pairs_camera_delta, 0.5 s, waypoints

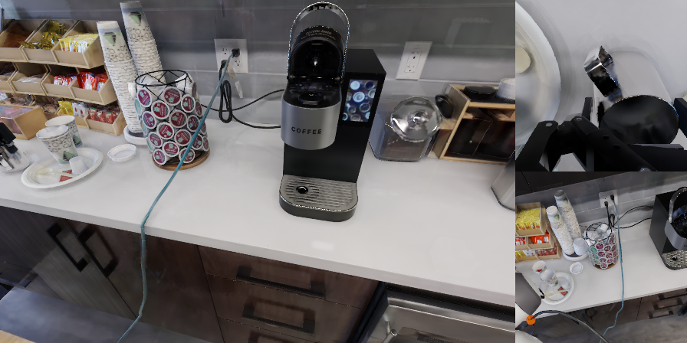R -821 -66 812, 4 72 70, -100 -2 8, 78. Camera 483, -3 -80 -60

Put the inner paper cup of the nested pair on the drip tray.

position x=+1 y=-1 z=-1 rotation rx=-0.1 ry=+0.0 rz=+0.0 grip=+11
